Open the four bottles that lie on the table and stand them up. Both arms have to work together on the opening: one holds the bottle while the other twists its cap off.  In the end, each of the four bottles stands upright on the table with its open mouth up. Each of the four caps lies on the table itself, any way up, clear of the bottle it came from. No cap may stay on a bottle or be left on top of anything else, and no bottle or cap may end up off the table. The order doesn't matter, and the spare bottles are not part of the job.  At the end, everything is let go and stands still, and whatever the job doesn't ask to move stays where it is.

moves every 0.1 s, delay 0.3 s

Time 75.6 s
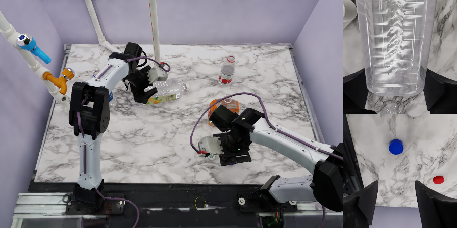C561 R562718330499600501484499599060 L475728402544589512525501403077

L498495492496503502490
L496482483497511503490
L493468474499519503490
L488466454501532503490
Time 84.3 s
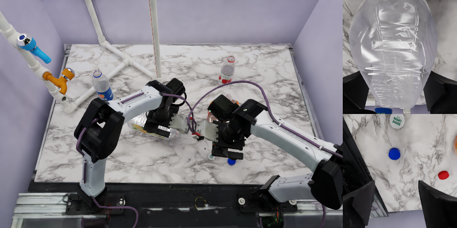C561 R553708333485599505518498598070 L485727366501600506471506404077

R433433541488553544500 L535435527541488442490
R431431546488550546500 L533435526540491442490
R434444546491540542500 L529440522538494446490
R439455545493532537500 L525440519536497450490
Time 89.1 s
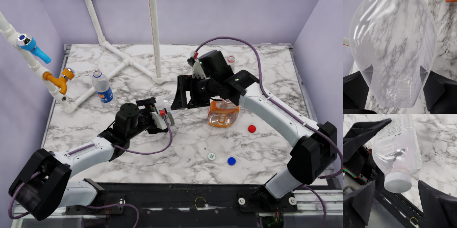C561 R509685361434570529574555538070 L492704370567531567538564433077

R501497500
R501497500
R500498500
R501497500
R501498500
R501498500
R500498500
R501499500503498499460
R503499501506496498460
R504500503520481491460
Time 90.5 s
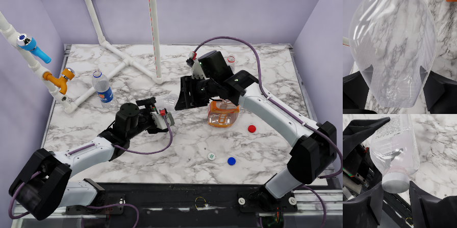C561 R510686361434569528572548551039 L492704371567531568538564433077

R503489507562440473490 L501497499
R502487506563439473490 L502498499
R501487505562439474490 L502498498
R500489503561440474490 L502500498
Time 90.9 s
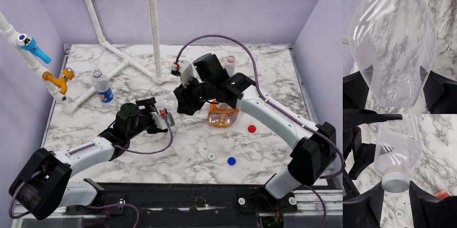C561 R510686362434570529539500592039 L491704371566532568537565434077

R498490502559441475490 L501501498
R497493500552448478490
R497495499545455481490
R499496497532468487490
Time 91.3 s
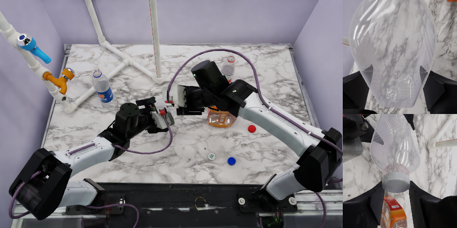C561 R511684362434569529487452586039 L492704371567531568538564433077

R501497496521478491490
R505496494511488495490
R508495492504495497490
R510491491501498499490
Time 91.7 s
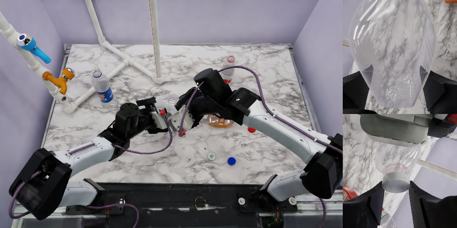C561 R511684362434569529447430548039 L492704370567531567538563433077

R513489492499500500490
R511493493
R507497494
R504499497
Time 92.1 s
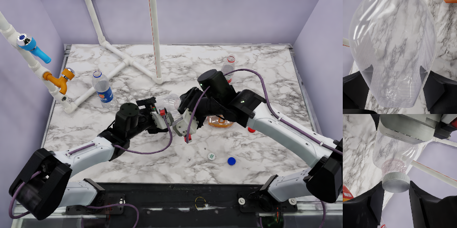C561 R513680361433568530443427538039 L492704370567531567538563433077

R503500498
R503499498
R503499498
R502498499
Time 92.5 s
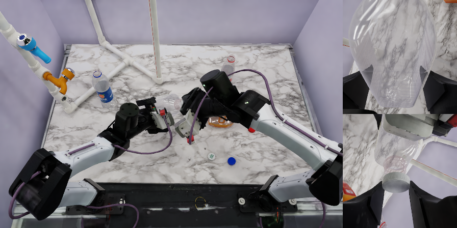C561 R514680360433568530443428538039 L492704370567531567538563433077

R501497499
R499496499
R498496500
R499497500
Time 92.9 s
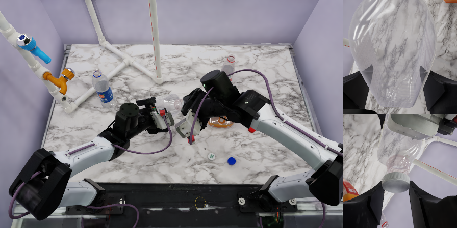C561 R515680360434570529442429540039 L492704370567531567538564433077

hold
hold
hold
R507503495498500497490 L504492505498495490490
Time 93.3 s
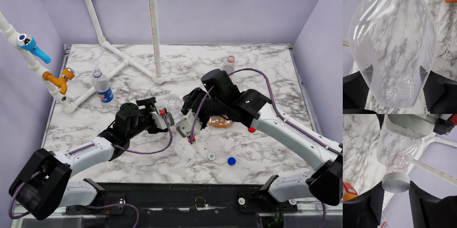C561 R515680359434569528442429539039 L492704370567531567538564433077

R514506490496501494490 L508484512497491480490
R518522477491500485490 L516479520494486464490
R521536467487498477490 L524476526492484453490
R517554460486497469490 L528480527490486449490
R513569456485495464490 L529480526491488448490
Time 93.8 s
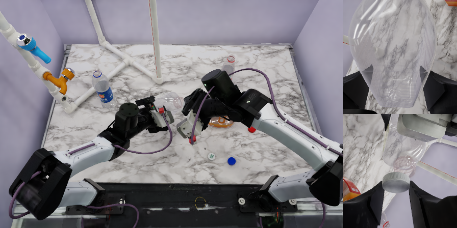C561 R516680358435571527441431541039 L492703372566528570545559434077

R511581458487495462490 L528478522495491453490
R512586461489495462490 L527477520497494457490
R513588463493494463490 L523478517501496465490
R514591463495493464490 L521481514503498471490
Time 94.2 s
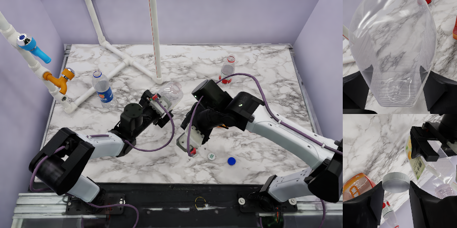C561 R518691347452586514425451545039 L497706379561514578573528437077

R513587469497493470490 L517493509504499480490
R511580477499494477490 L514503505504500486490
R510565488501497485490 L511507503504501491490
R510554493502498490490 L509507502503501494490
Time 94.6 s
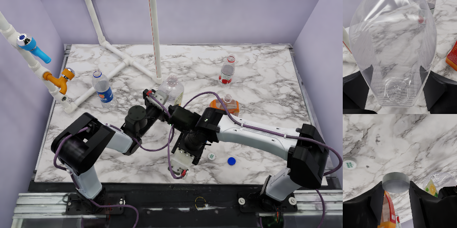C561 R518715335480598502411481541039 L501707384558502581581505442077

R512538496501498492490 L508502501503501495490
R514528495501498492490 L508502500502501496490
R514520495501498493490 L507501499501501497490
R515517495501498492490 L507501499500501497490
